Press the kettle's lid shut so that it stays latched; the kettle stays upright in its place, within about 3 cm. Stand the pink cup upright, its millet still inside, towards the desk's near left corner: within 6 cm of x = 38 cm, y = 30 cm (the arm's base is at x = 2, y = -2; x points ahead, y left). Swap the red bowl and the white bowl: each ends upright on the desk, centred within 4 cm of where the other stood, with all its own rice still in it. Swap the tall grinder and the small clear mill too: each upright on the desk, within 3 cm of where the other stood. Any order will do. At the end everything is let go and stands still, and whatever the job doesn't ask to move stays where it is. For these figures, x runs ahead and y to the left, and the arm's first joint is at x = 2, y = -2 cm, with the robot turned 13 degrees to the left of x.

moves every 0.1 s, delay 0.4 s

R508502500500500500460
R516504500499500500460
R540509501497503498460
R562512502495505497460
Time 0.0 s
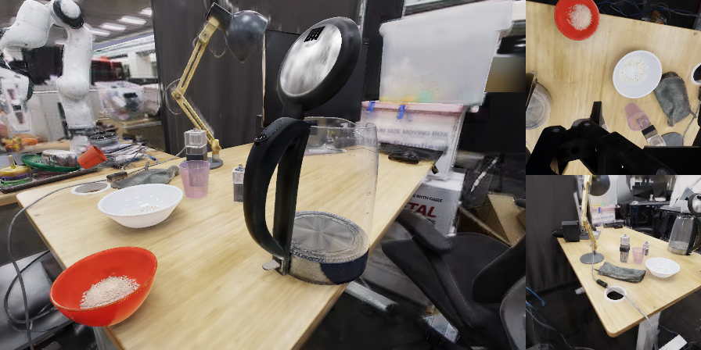C519 R453469333487597521416478549088e376411235

R582516502490507495460
R594519502487509494460
R600521504485510493460
R602521504484510493466
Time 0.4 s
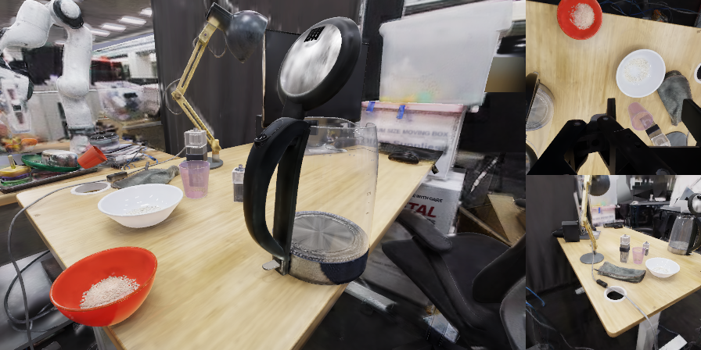C519 R458470333487597521417478551060e378410238

R595519504485509494476
R587516503487507495486
R568510502491504496500
R551505501494502497500
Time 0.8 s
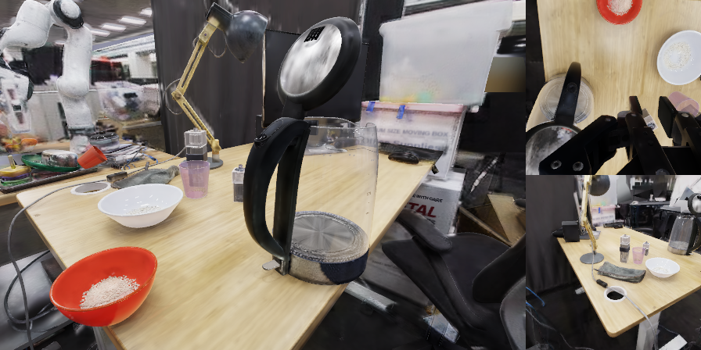C519 R481476333494599513422487561019e389403253

R532500501497500498500
R518496502
R510495502
R505495502
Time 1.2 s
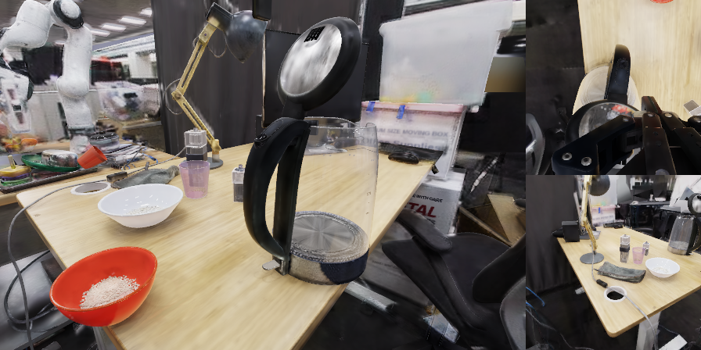C519 R503482333499600501427498568000e401401271

R504496501
R503496501
R502497501
R501499501
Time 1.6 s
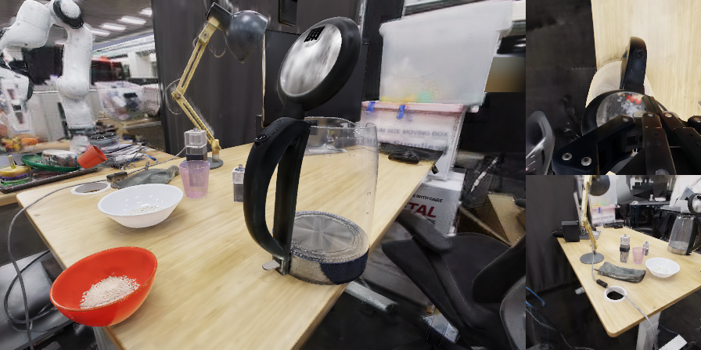C519 R509483334500600499427501568000e404401277

hold
hold
hold
hold
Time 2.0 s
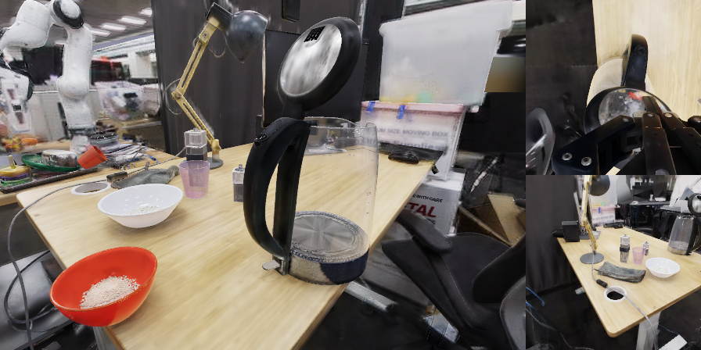C519 R510482334501600500426501568000e405401277

hold
hold
hold
R507500505
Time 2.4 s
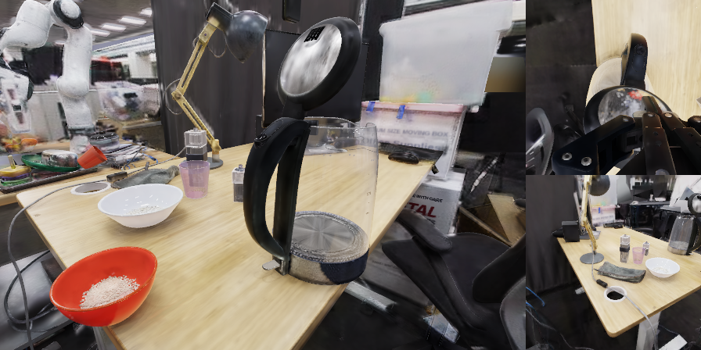C519 R510482334500600500426500568000e405401277

R514501510
R529507521
R541514529
R547527532
R550538532
R543544525
R536545519
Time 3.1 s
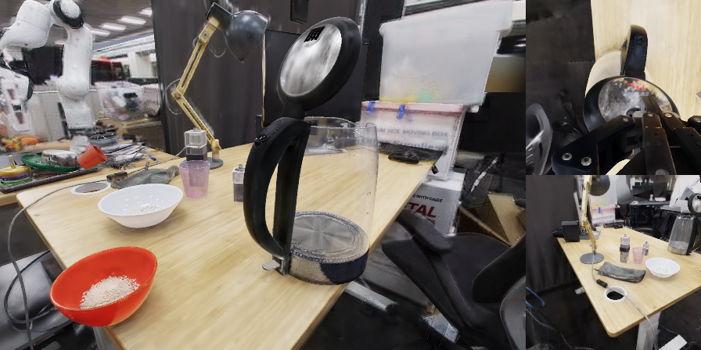C519 R513482337500600502426499568000e408402281

R525537512
R516527507
R510517504
R506512503
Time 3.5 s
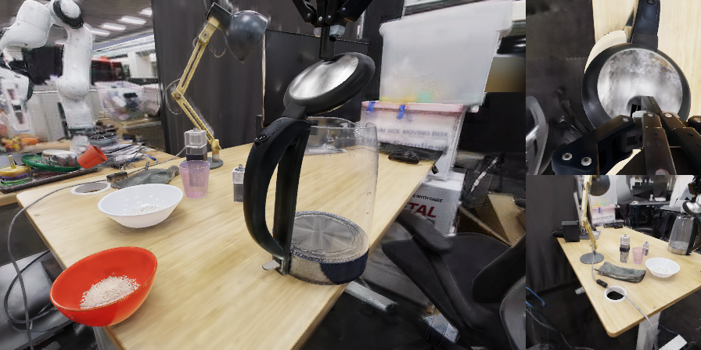C519 R524492346498600500426498568000e417407295

R505512502
R504514502
R504515502
R503517501
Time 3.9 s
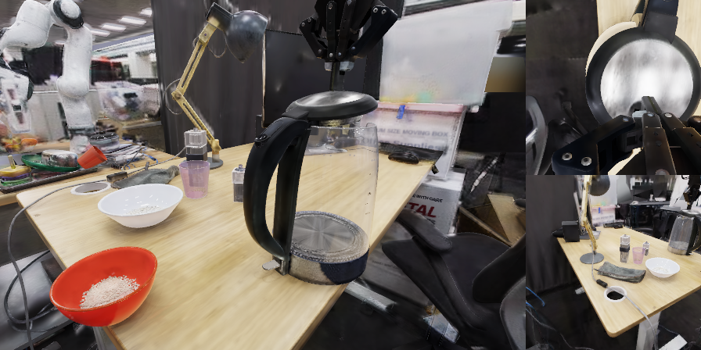C519 R528500348498600499426499567000e422411300

R503518501
R502518501
R502517501
R501516500
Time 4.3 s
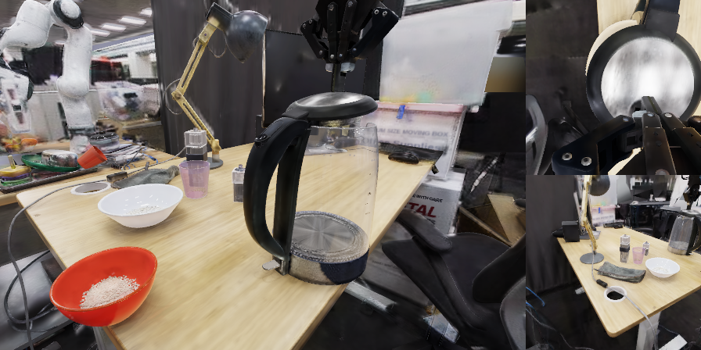C519 R529501348498600499426499567000e422411301

R501515500
R501514500
R501514500
R500512499
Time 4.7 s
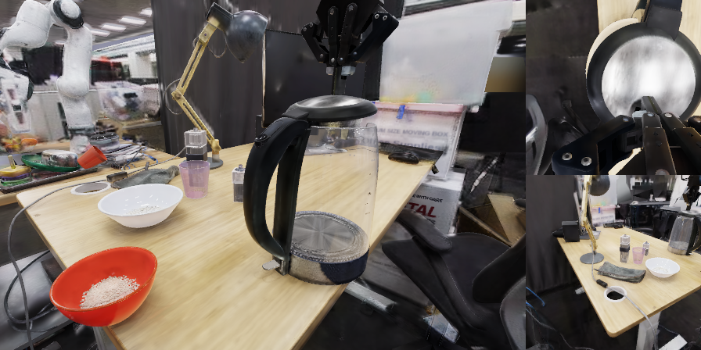C519 R529502348499600499426500567000e422411301

R499509499
R498506499
R498506498
R498506498
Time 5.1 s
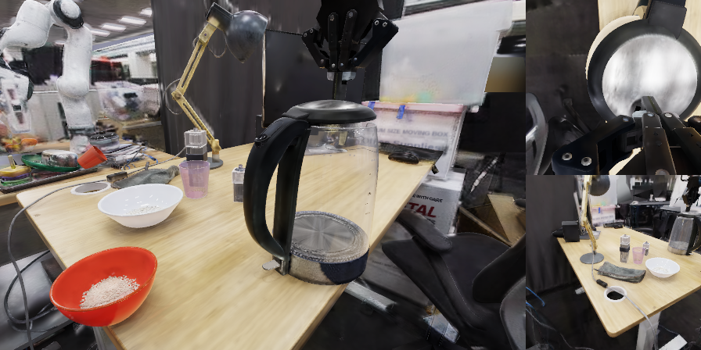C519 R530504349500600500426500568000e422411301

R498506498
R498506498
R498506498
R498506498
R498506498
R498506498
R498506498
R498498499500500500540
R498489499500500500540
R488480506500500500540
R477470515500499500540
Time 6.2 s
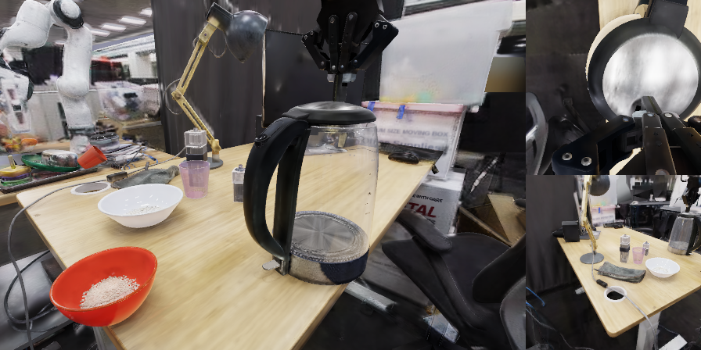C519 R530504349500600500426500568000e422411301

R456472532501497499540
R437475544501496499540
R423487549501494499540
R419498550501494497537
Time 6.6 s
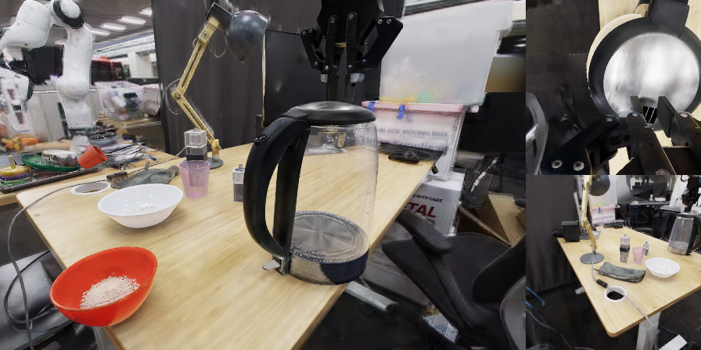C519 R530504349500600500426500567027e422411301

R422509547502493496528
R425515544502492496518
R429520542503492495508
R432523542503492495500
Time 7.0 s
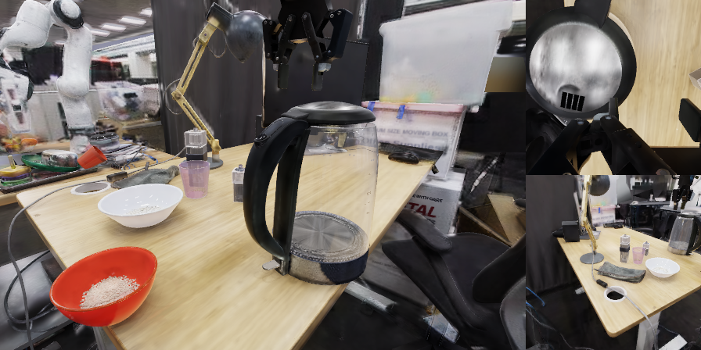C519 R514501365499600503422498562066e416408299

R434527541503492495500
R436529542503492495500
R441535541502493495500
R445541541502493496500
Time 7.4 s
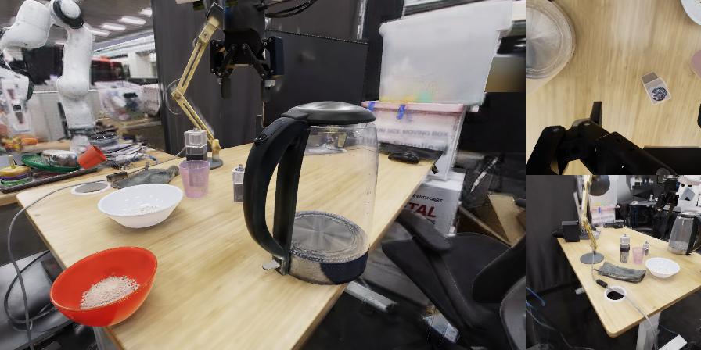C519 R491510382501600506416497554088e410406299

R458545536502495496500
R468547531502497497500
R482537522
R492526515
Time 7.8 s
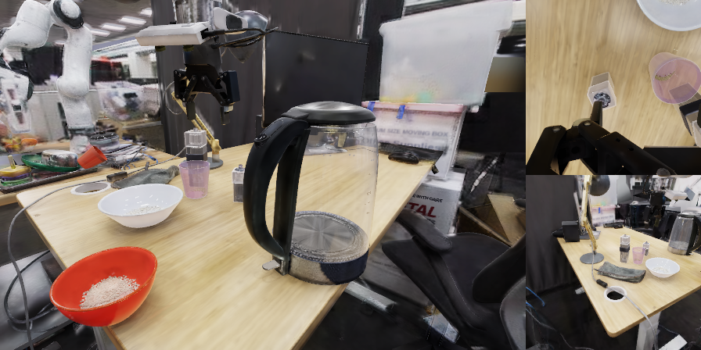C519 R471523395503600509411498545088e406407302

R498509510
R500497508
R499489508
R499487508
